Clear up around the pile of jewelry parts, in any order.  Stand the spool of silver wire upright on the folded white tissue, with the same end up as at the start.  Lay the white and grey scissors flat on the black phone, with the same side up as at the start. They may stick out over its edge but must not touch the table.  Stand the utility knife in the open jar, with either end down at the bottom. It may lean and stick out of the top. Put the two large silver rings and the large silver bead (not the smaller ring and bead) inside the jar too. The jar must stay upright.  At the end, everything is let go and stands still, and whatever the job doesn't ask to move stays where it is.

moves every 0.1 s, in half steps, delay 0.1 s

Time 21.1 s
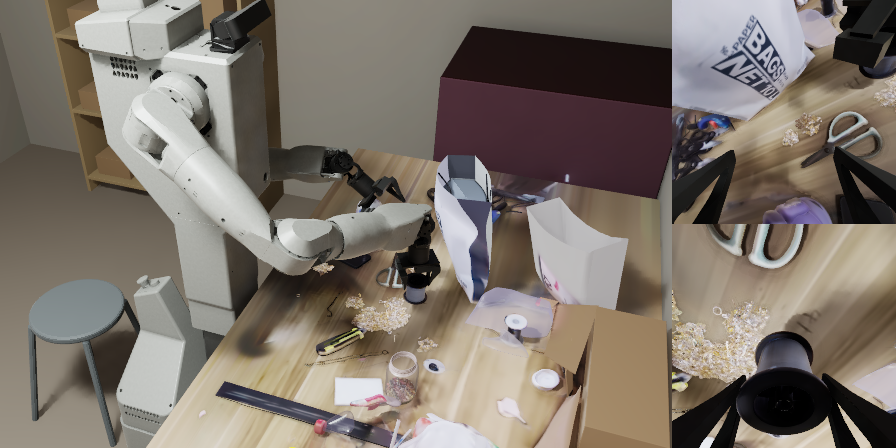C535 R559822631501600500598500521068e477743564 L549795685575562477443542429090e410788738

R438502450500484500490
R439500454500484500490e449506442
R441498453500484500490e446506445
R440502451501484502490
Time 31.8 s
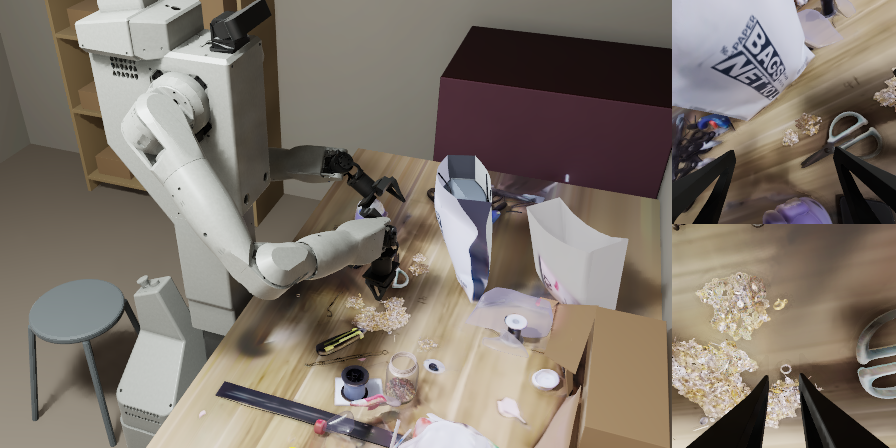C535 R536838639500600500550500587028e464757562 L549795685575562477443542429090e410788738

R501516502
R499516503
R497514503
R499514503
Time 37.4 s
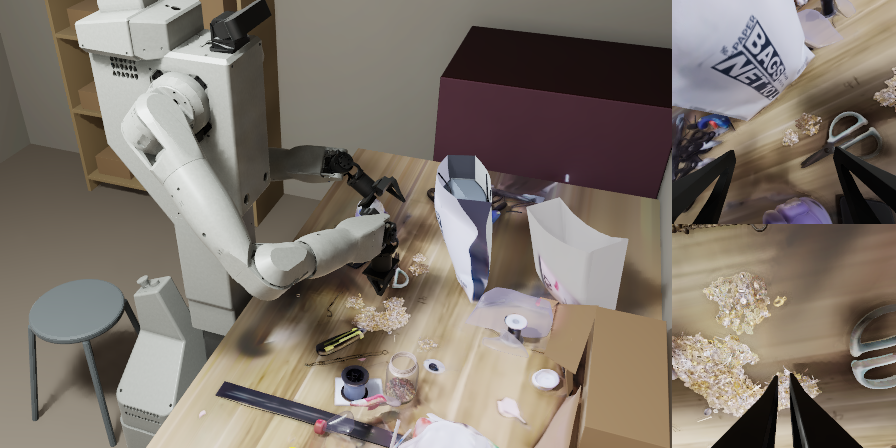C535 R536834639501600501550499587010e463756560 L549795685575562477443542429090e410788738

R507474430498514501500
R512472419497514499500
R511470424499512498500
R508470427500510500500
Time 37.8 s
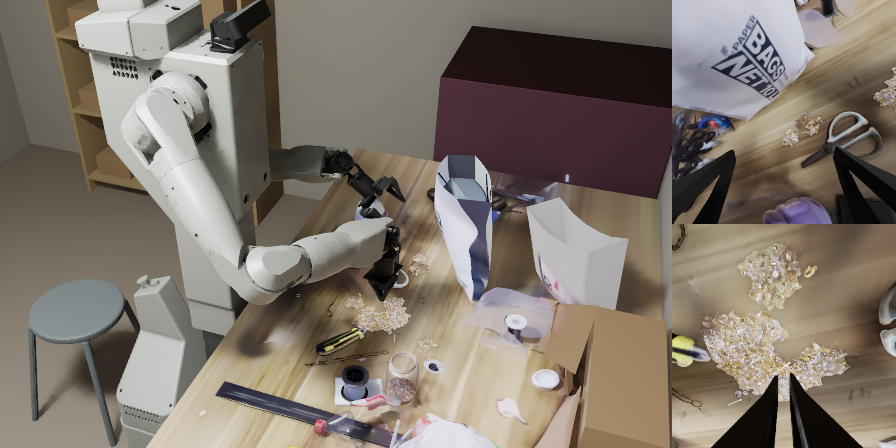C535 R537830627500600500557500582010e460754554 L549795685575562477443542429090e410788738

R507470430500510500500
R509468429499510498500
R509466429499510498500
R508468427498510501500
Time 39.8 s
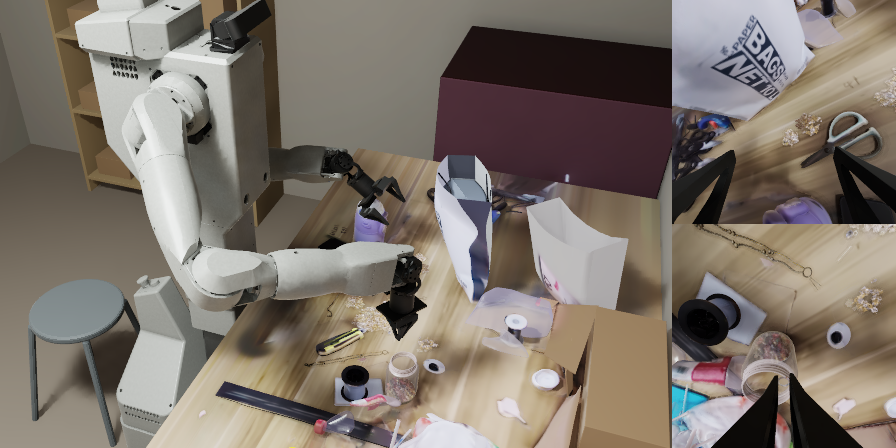C535 R544806563500600499581501558010e443735527 L549795685575562477443542429090e410788738

R504498471
R504498475499504498500
R505502477501506497500
R506502476
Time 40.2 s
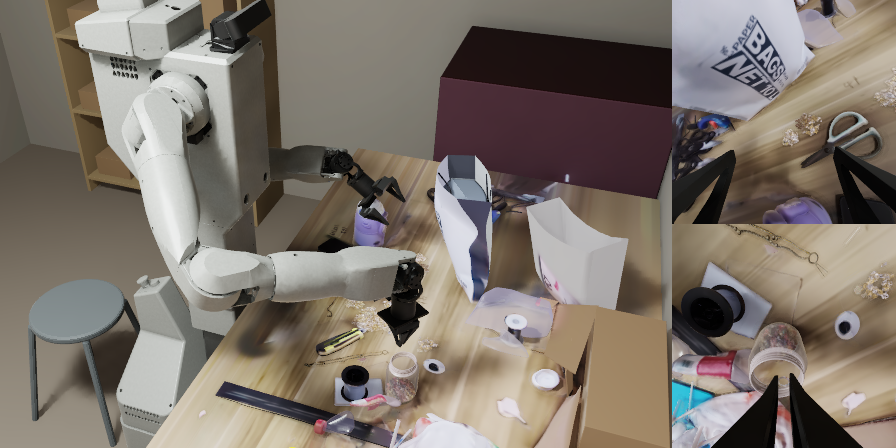C535 R544806558500600499583501555010e442734526 L549795685575562477443542429090e410788738

R502502476500506500500
R501502480
R503502484500504500500
R505502483
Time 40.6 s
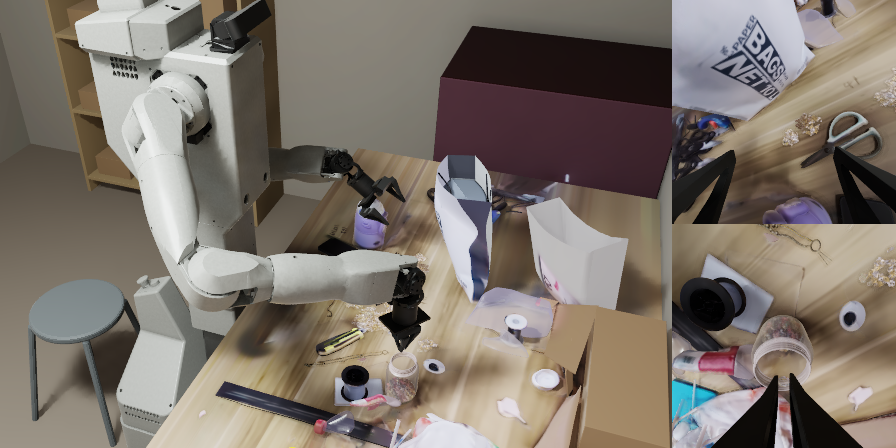C535 R545807554500600499585500553010e442734526 L549795685575562477443542429090e410788738

R505502483500504500500
R502502489
R501500496
hold
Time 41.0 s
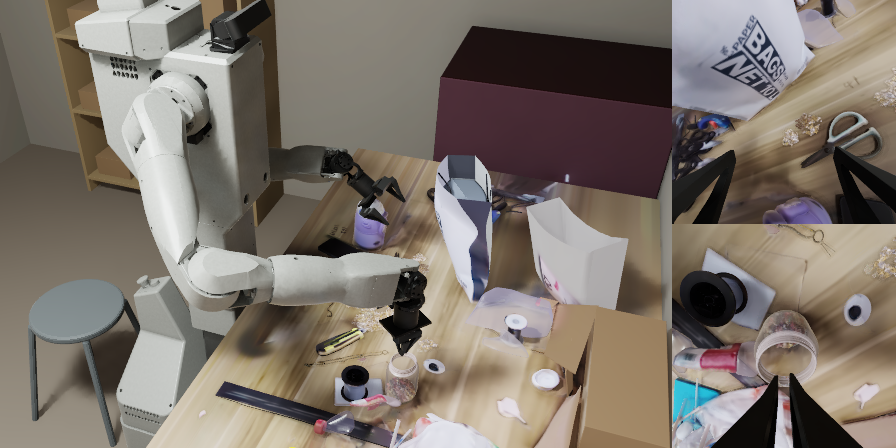C535 R545808552499600499586501551010e442734526 L549795685575562477443542429090e410788738

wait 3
R506522498
R508540497
R506538498
R499538509
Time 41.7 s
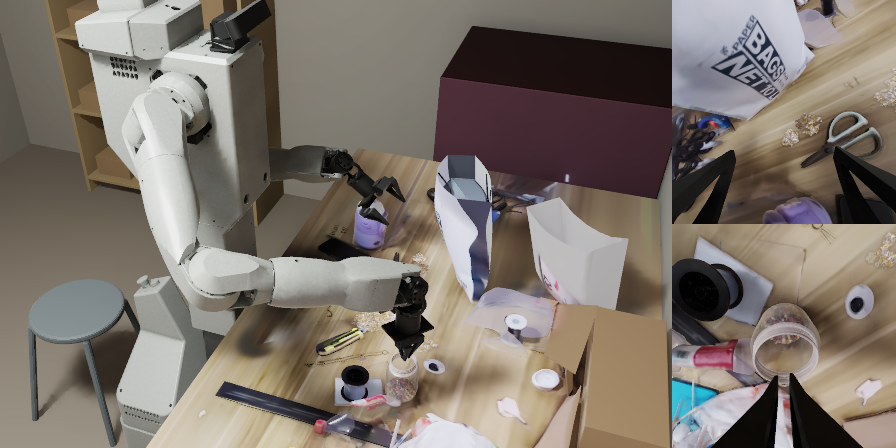C535 R546810549501600499587500549010e442735526 L549795685575562477443542429090e410788738

R499534509
R500530506
R499524503
R499516503
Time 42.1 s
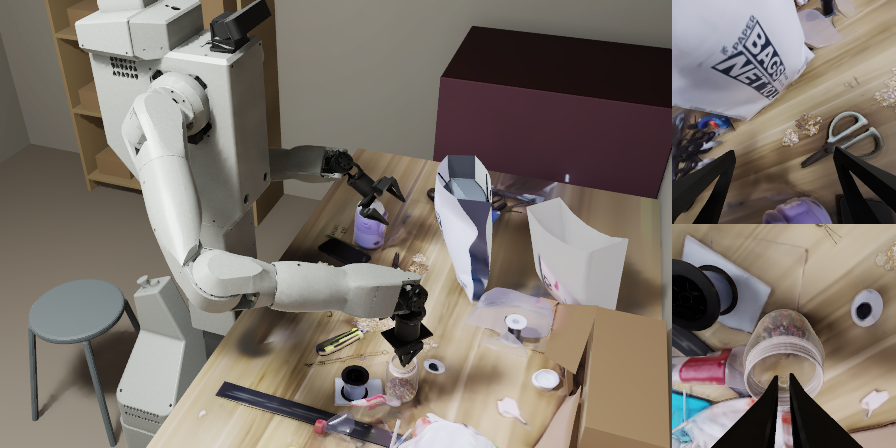C535 R546816550501600499587500550010e443737528 L549795685575562477443542429090e410788738

R499514504
R501516504
R499520504
R498522505
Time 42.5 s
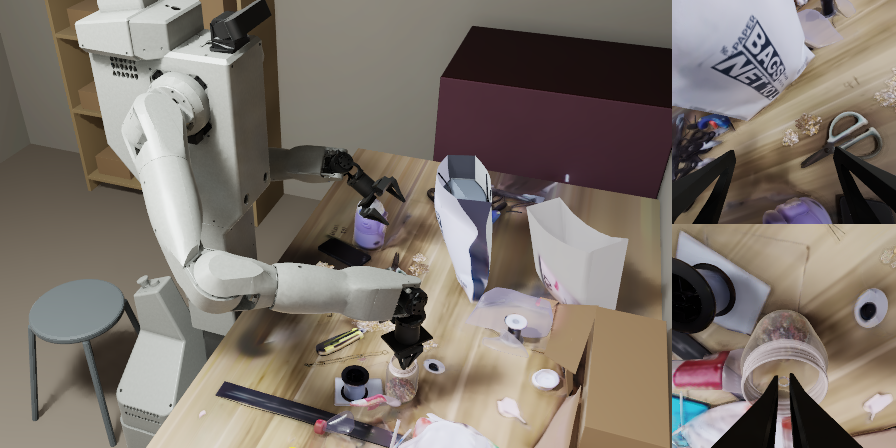C535 R546818550501600499587500550010e443738528 L549795685575562477443542429090e410788738

R498516507
R499510504
R501504504
R501504502500498500505
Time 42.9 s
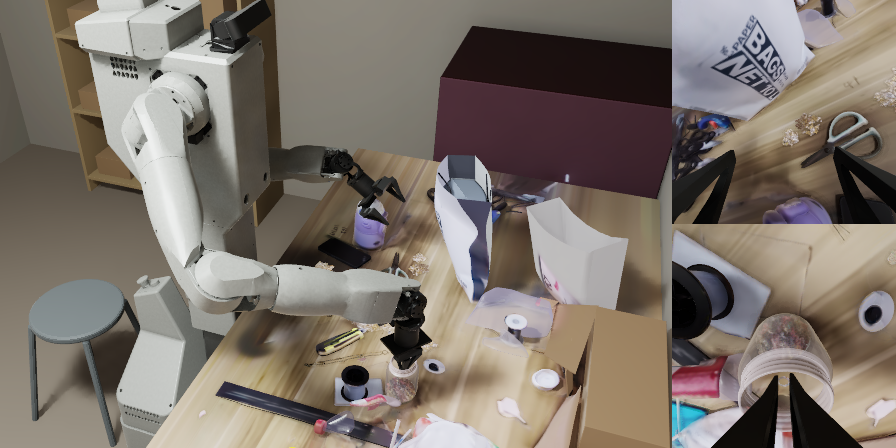C535 R546820550500600499587500550010e443739529 L549795685575562477443542429090e410788738

R501502504500498500505
R501504504
R501502504
hold
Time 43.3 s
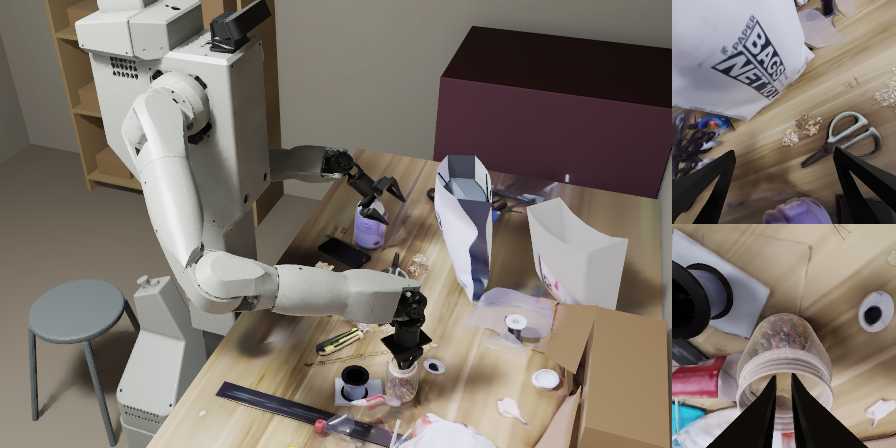C535 R546820551500600499586500550014e443739529 L549795685575562477443542429090e410788738

hold
hold
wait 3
R498474501500500500495
R500446500500500500495
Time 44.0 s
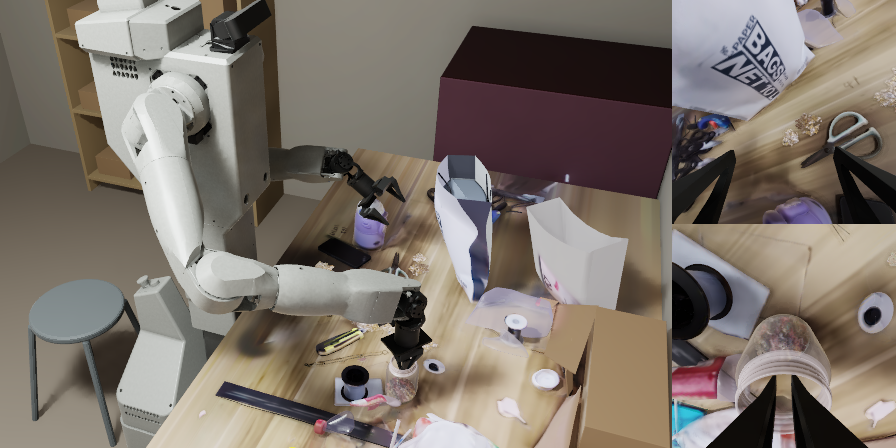C535 R546821551500600499586500551013e443738529 L549795685575562477443542429090e410788738

R498428511500504500500
R505416513499510496500
R503438537501514496500
R497468556502518499500
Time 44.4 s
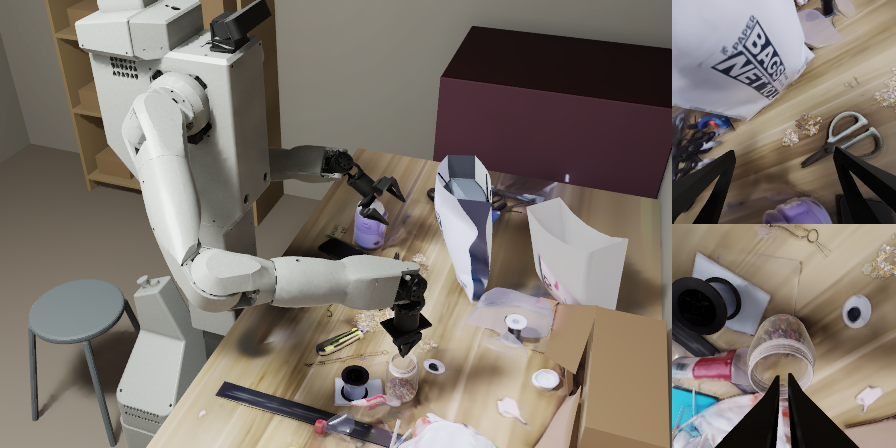C535 R546809554501600499588500547008e443736527 L549795685575562477443542429090e410788738

R492492567501518502514
R491506575501516502514
R492512579500514500508
R493514575500514500500
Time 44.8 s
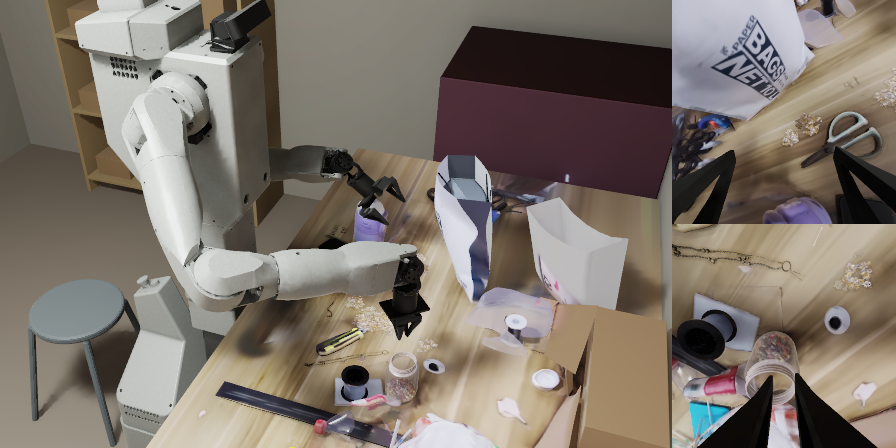C535 R545806566501600499594499535020e444737529 L549795685575562477443542429090e410788738

R492520573501514502500
R493524570501514502500
R493528568501512502500
R493530568502512499500
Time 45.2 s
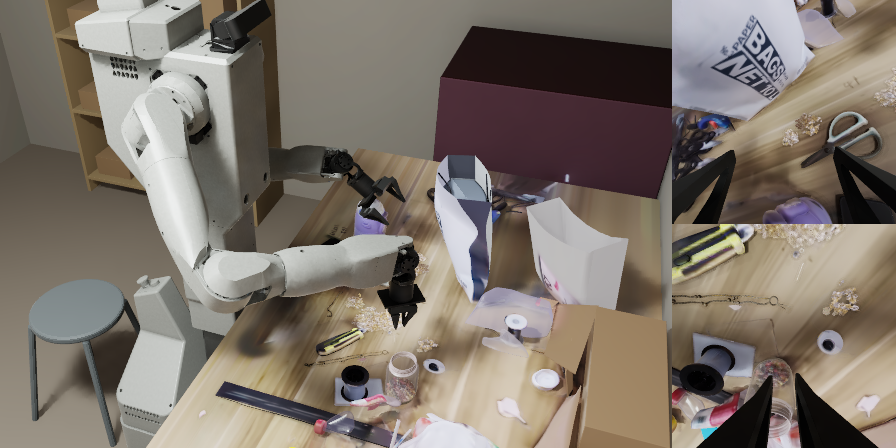C535 R544810579501600499597500524020e447741533 L549795685575562477443542429090e410788738

R494534566502514499500
R493538564500514500500
R492544562501512502500
R494546561503512501500
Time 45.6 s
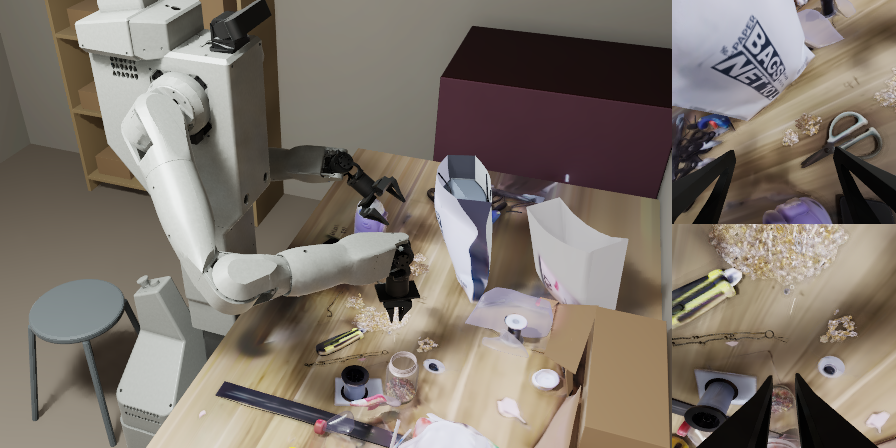C535 R543817591501600499599499515020e449747538 L549795685575562477443542429090e410788738

R498528535500508500500
R497528527500508500500
R499528526500508500500
R501530525500508500500e509512518
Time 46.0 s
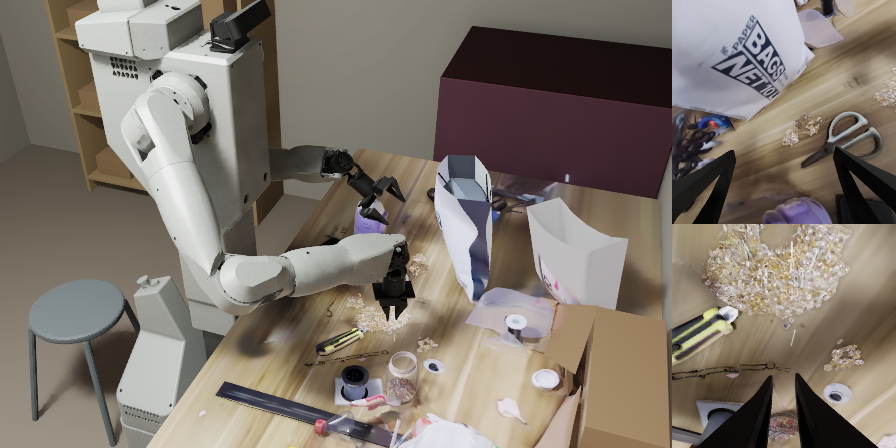C535 R542824599500600499600500510020e451751543 L549795685575562477443542429090e410788738

R497518520
R498514518501504502500
R502512512500506500500
R501516510500508500500
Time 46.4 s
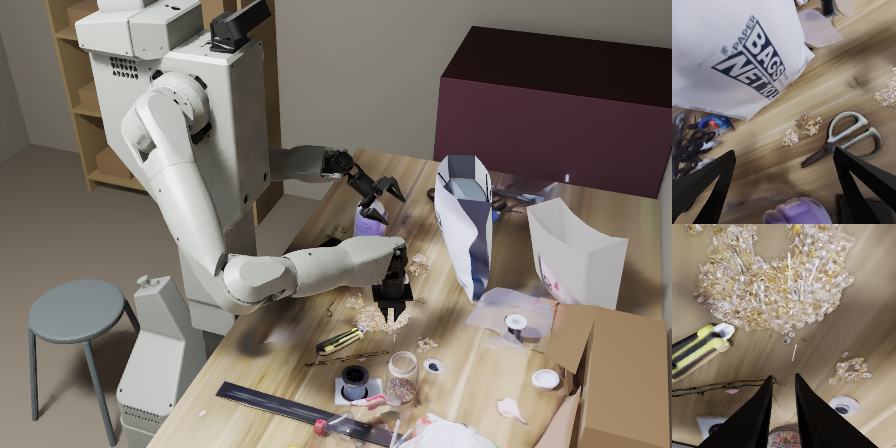C535 R541828602500600499600500506020e452753546 L549795685575562477443542429090e410788738

R498514513
R498514513502504499500
R500512511500504500500
R499512509500506500500
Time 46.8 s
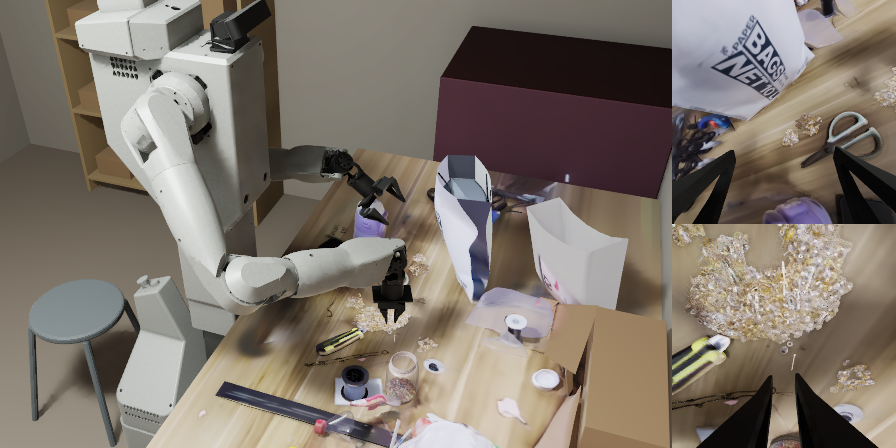C535 R541831604500600499600500503020e452755548 L549795685575562477443542429090e410788738

R501510508
R499506504
hold
hold
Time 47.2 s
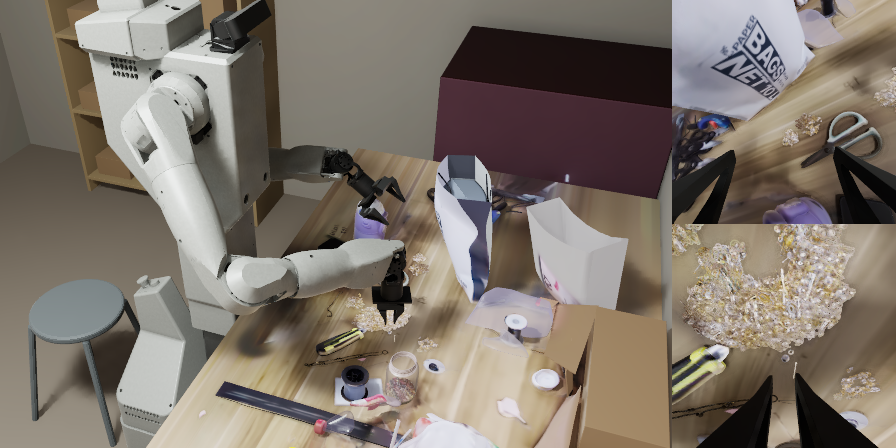C535 R541832606500600499600500501020e452756549 L549795685575562477443542429090e410788738

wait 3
R504512499
R504526499
R500526500
R495524504
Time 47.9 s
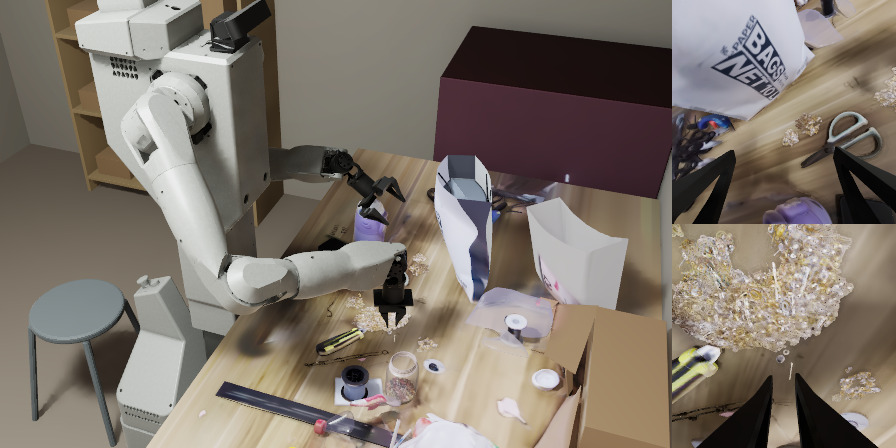C535 R542835605501600499600499500020e452757550 L549795685575562477443542429090e410788738

R498520505
R499518503
R497516503
R497516503
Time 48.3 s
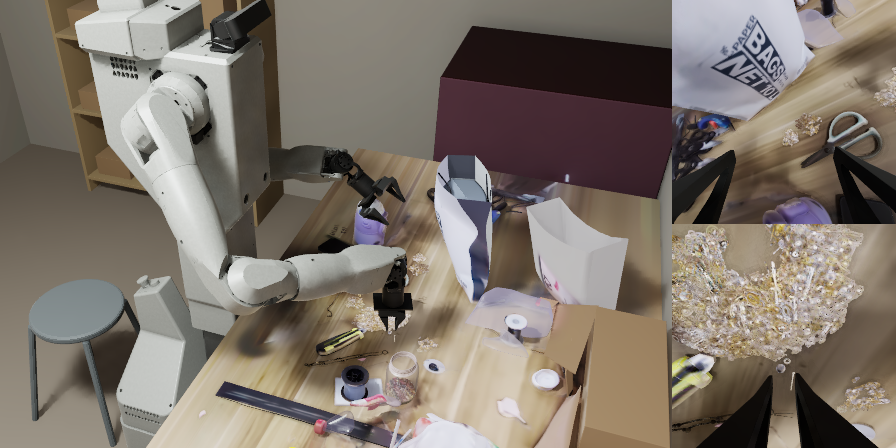C535 R542838605501600499600499500020e452758551 L549795685575562477443542429090e410788738

R499512503
R497512503
R499514503
R497510503
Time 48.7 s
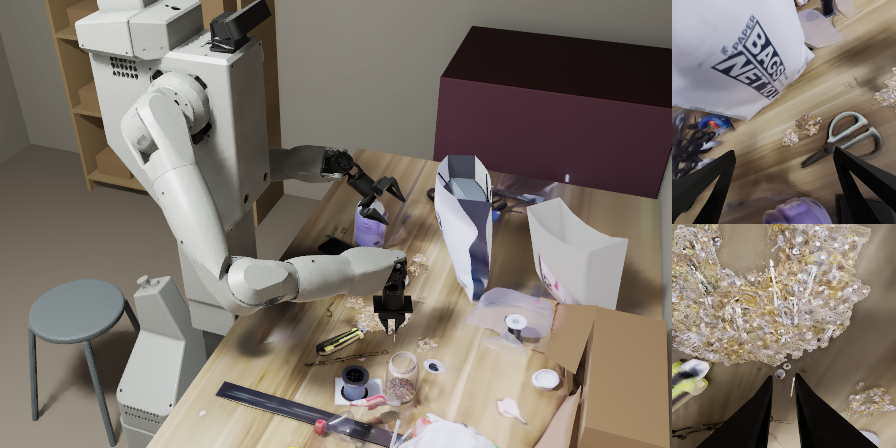C535 R542840605501600499600499500020e452759552 L549795685575562477443542429090e410788738

R497506503
R497502503
R499502503
hold
R497502503
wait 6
R496502501
R496502501
hold
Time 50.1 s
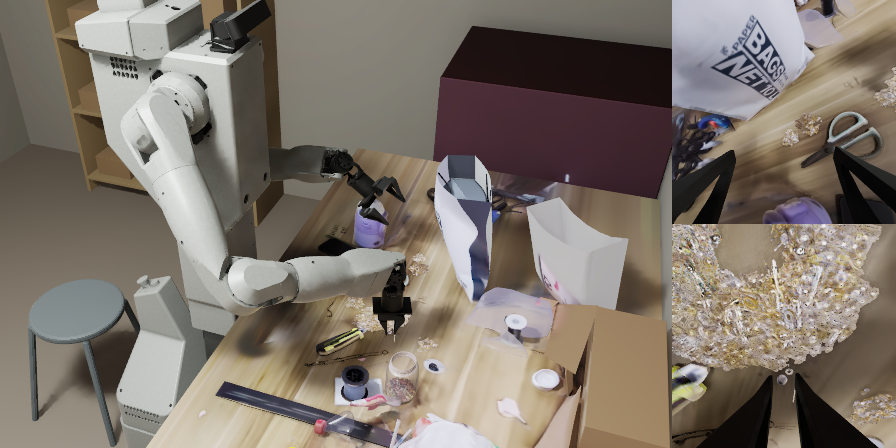C535 R542841605500600499600500500021e451759552 L549795685575562477443542429090e410788738

R499500498500500500485
R501500496500500500485
R501500497500500500494
hold
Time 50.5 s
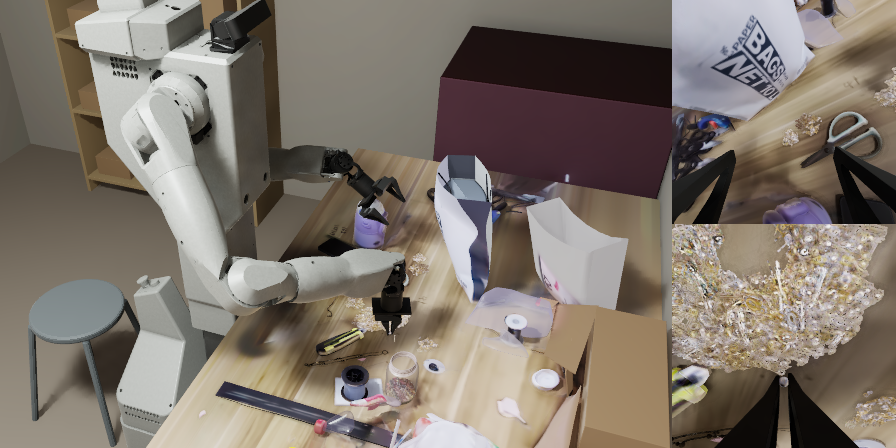C535 R541842605500600499600500501008e451759552 L549795685575562477443542429090e410788738

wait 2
R502486499
R502472499
R500454500
R502442495
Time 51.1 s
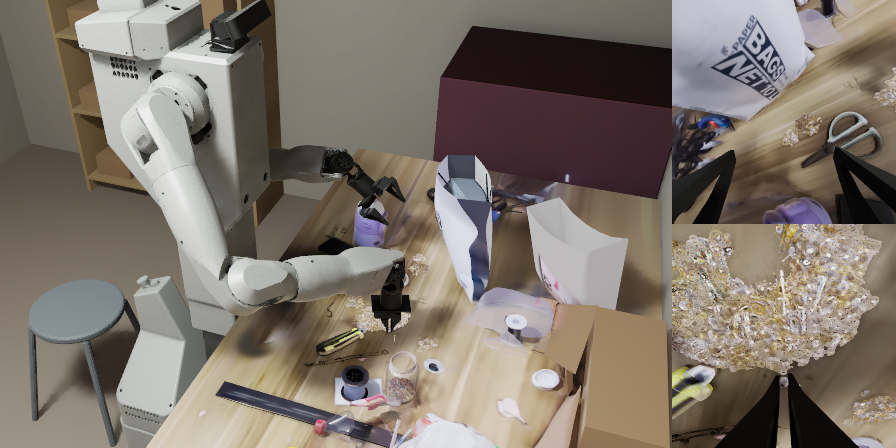C535 R541839606500600500600500501008e451759552 L549795685575562477443542429090e410788738

R504460492
R504482494
hold
R496502499
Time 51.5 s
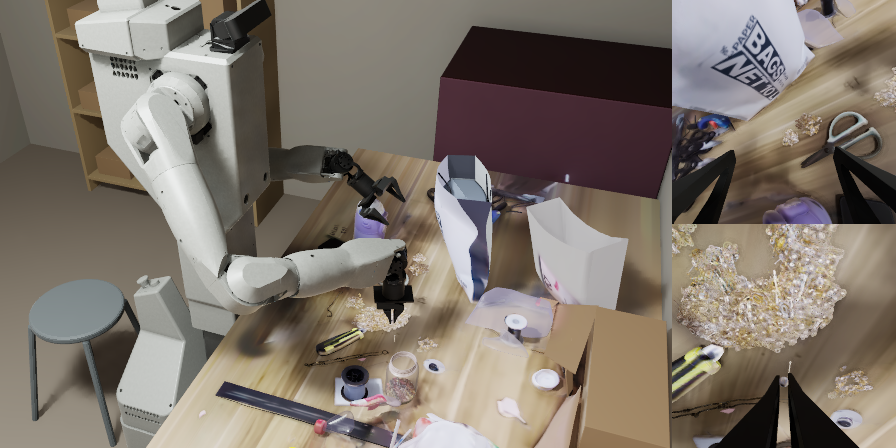C535 R543832606502600500600498501008e452756549 L549795685575562477443542429090e410788738

R496502499
hold
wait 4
R501482480
R504466463500496500500
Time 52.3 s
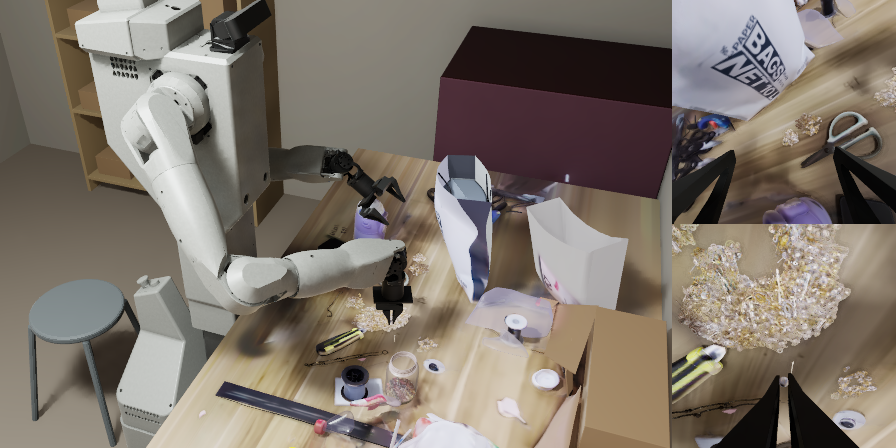C535 R542832605501600499600499501008e452756548 L549795685575562477443542429090e410788738

R506454445
R513444436499496498500
R513442436499496498500
R512448438499494498500
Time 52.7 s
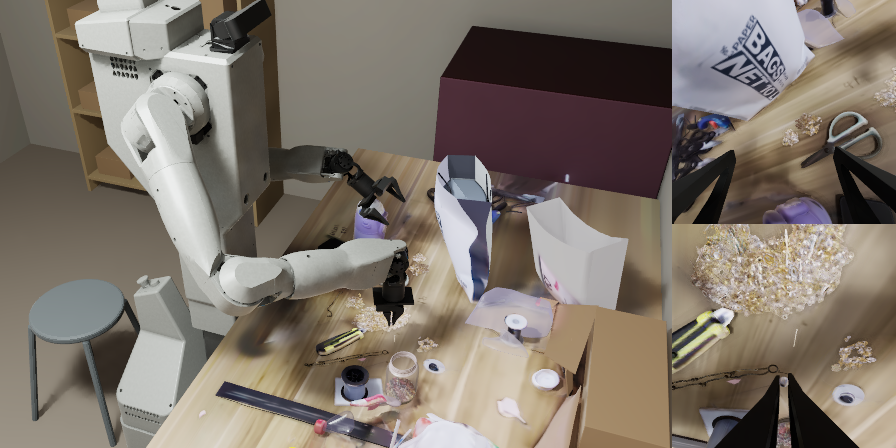C535 R541825596499600499600501504008e450751543 L549795685575562477443542429090e410788738

R510452439
R508454438499496498500
R509454435499494498500
R508456433
